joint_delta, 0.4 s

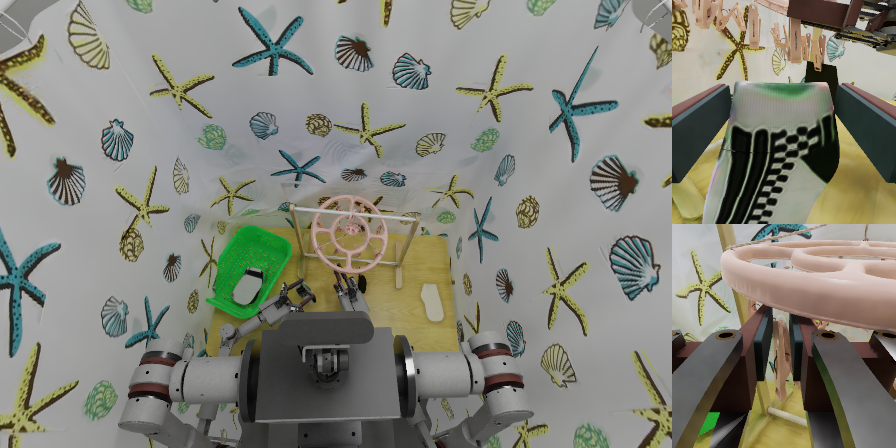R joints 75 -95 -107 -89 -22 -26 20, 415 -35 250, 90 38 21, 41 -90 -12, 12. L joints 104 95 -81 -100 -82 47 92, 364 78 187, 57 -82 -5, -82 -57 0, 70. Camera -95 -10 1450, 50 -2 -86, -2 -100 1

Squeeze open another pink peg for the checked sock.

R500500500500500500500488 L443532629602452310571494
